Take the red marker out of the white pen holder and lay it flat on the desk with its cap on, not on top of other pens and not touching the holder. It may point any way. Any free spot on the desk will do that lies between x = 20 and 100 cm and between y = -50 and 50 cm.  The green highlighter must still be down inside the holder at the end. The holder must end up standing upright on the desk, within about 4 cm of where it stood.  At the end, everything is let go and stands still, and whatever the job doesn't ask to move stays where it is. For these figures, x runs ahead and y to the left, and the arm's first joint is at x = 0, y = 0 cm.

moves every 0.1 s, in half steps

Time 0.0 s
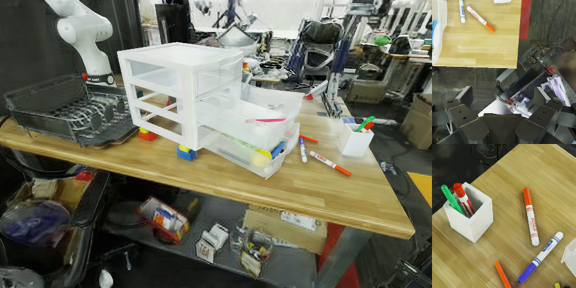C533 R605519344501600496597498475085

R508512513509502503500
R517526527515502503500
R536552555532506507500
R550576579544508510500
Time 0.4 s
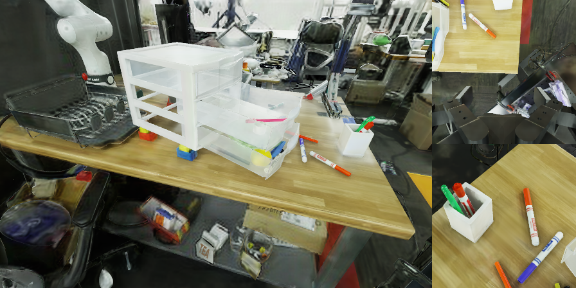C533 R606522347500600502597501474085

R562602601557510512500
R571618617566512515500
R575630627570514516500
R574636633574514516500
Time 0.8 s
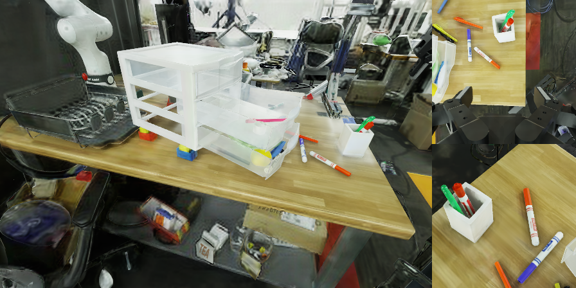C533 R614535362494596528595514471085

R570638632572514516500
R565638627569512514500
R555634618563512513500
R546630612559510512500
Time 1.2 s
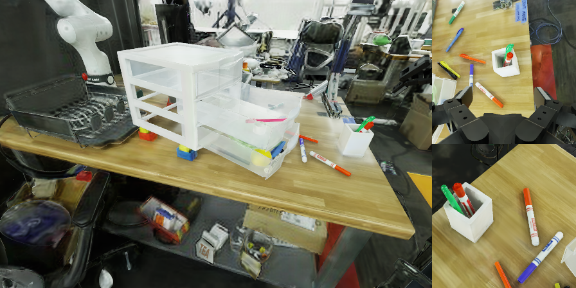C533 R622551378491583554592528472085

R538620599551510511500
R530614592546508510500
R521598575538508510500
R515584560530506507500
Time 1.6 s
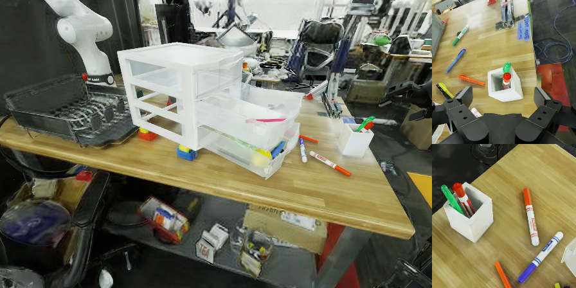C533 R626563390490571570590536475085

R509560537519504507500
R503538520511502504500
R501522508507502503500
R500512502
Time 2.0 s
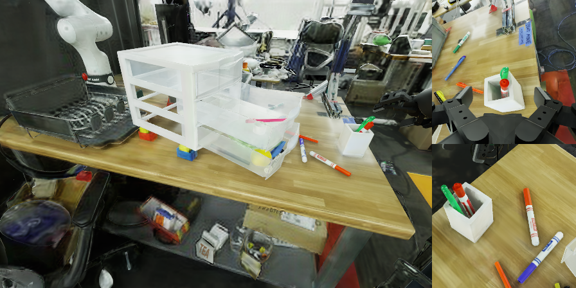C533 R627568394490566575589540477085

R500508500
R500506498
R500504498
R500502498
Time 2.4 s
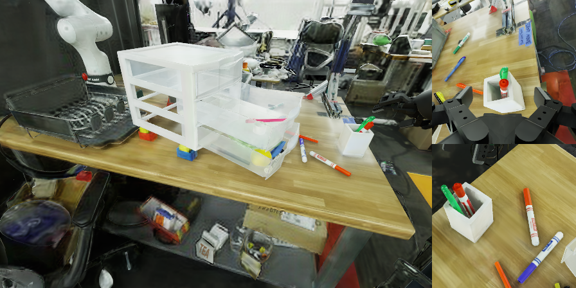C533 R627569394490565575589540477085

hold
hold
hold
hold
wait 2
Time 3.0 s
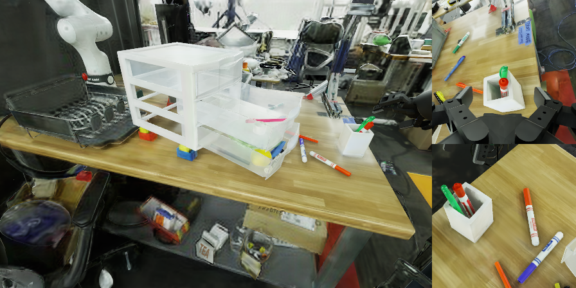C533 R627569394490566575588540477085

R499504504500498498460
R498512511500498498460
R494526523500496498460
R492540534
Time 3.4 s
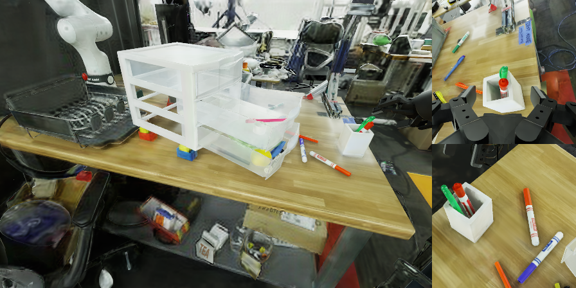C533 R627570395490566574589540477068

R489548543500496498466
R488552549500496498482
R491544542
R492536534
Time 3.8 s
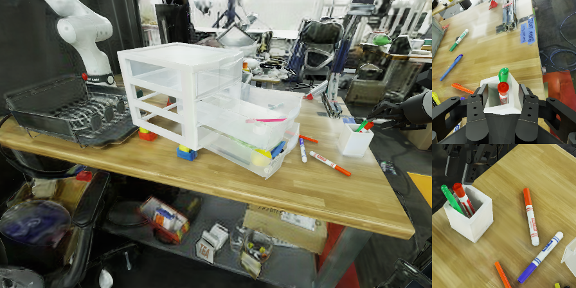C533 R626576400489566574589539478043

R494526523500498500460
R495518517500498500460
R496512511500500500460
R497508507500500500460
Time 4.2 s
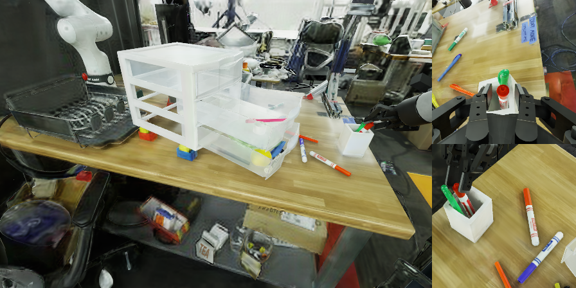C533 R625578402489566574590539479025

R499504504500500500467
R498504502500500500482
R502488500500500500484
R504474499500500500484
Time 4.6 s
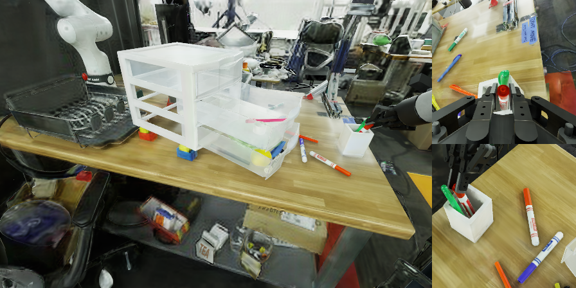C533 R625578402489566574589539479016

R511440496500500500484
R517410495
R523380494
R529358491
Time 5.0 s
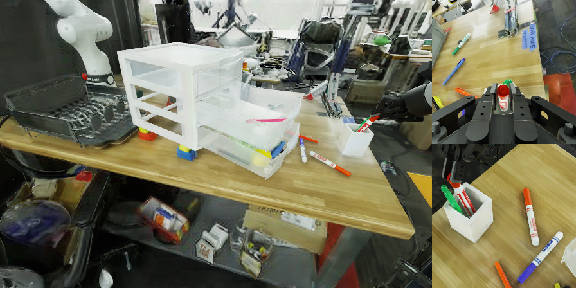C533 R627569402489566574589539479016

R527366491
R523378492
R517414493
R511444496
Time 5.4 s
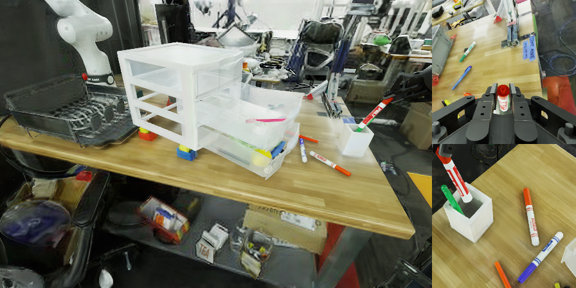C533 R630555401489566574589539479016

R506468497
R504482499
R502490500
R502494502
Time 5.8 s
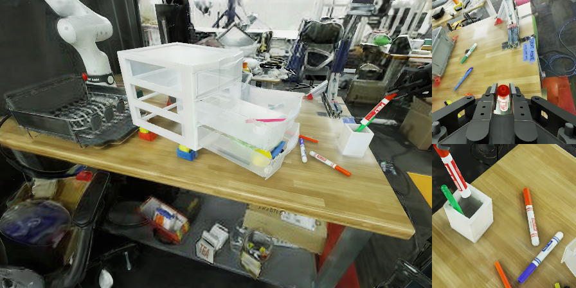C533 R630552401489566574589539479016

R502496502
hold
hold
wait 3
R488502490491504506490
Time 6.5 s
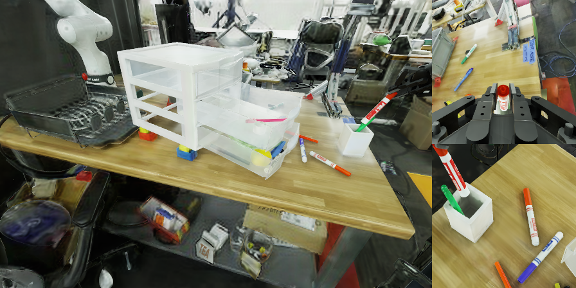C533 R630552401489566574589539479016

R478502481482508511490
R459506464467516522490
R445508451455522532490
R430512439444528540490
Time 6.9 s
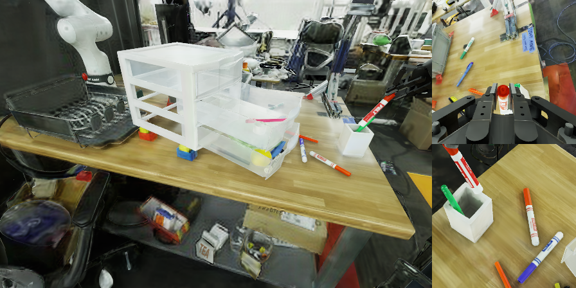C533 R627552398487573567585543469016

R421516431437532544490
R416520423433534546490
R413524422431534547490
R411532420429536549490
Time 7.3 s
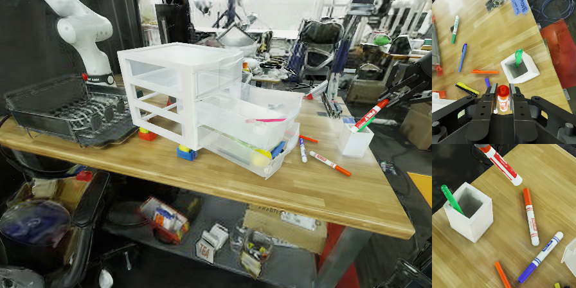C533 R617555390479585548570547446016

R411536418429536549490
R409544419429536549490
R409550421429536549490
R409560421429534549490
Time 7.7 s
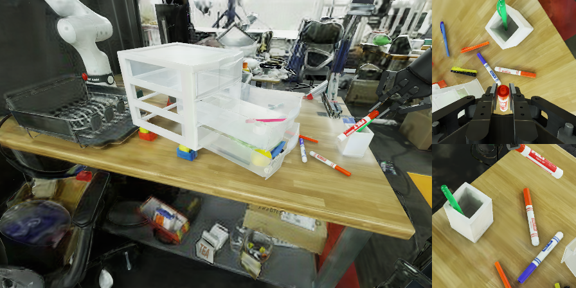C533 R607560380466590526551541424016

R409570421427534549490
R409586421428534551490
R409600421428536551490
R412624424429534549490
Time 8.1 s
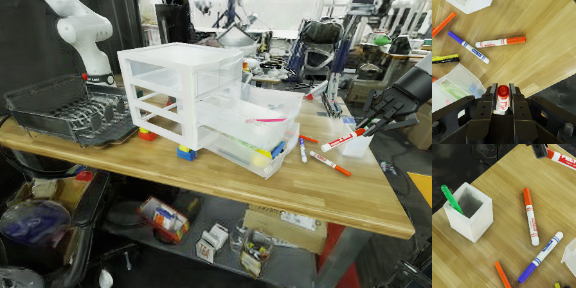C533 R596570371449586506532525409016

R414646426433534546490
R430658437444528538490
R444664447455522530490
R461646462469514520490
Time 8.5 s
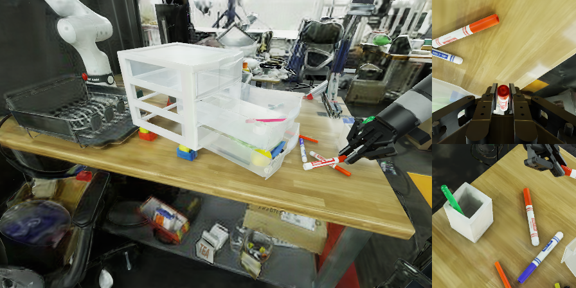C533 R587587364435576493518506402016

R475626472480510512490
R485600482487506506490
R492580487492502503490
R494554491
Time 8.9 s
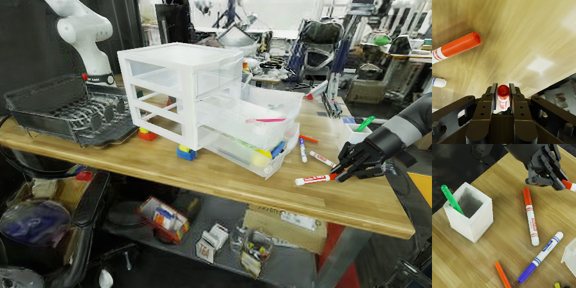C533 R585600362432573491515501401016

R495534493
R497520492
R497510494
R497506494
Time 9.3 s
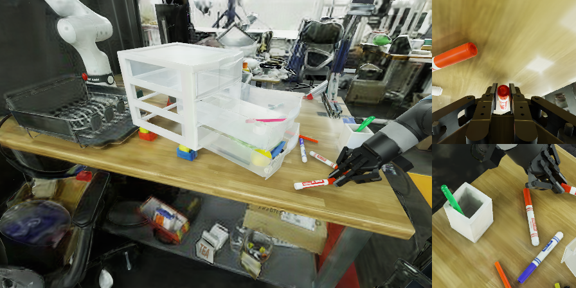C533 R585603362432573490515500401016

R497504494
R497502494
R497502496
hold
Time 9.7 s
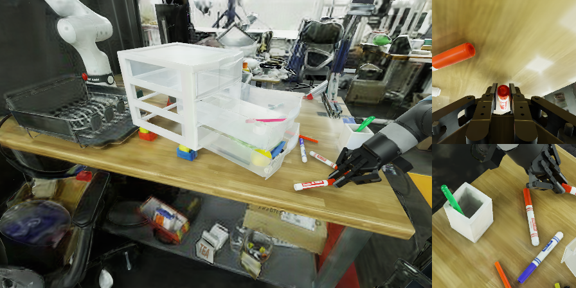C533 R585604362432573490515500401016

hold
R500498500500500500526
R500498500500502500526
R504484501500502500526
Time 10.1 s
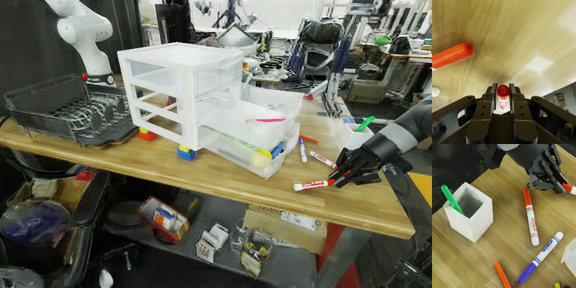C533 R585604361432573489515500401017

R508472501500502500526
R517444503500500500540
R525418506500500500540
R534392506502500500540
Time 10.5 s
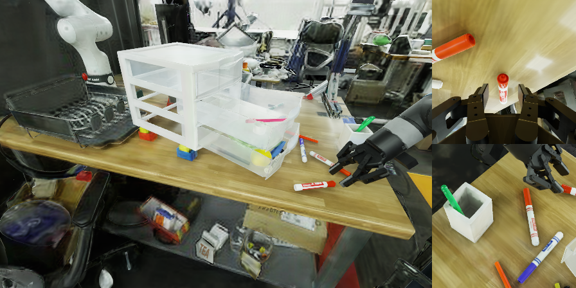C533 R586598361432572489515499401046

R540372509502500500540
R538380508502500500535
R534392506502500500520
R523424506502500500507
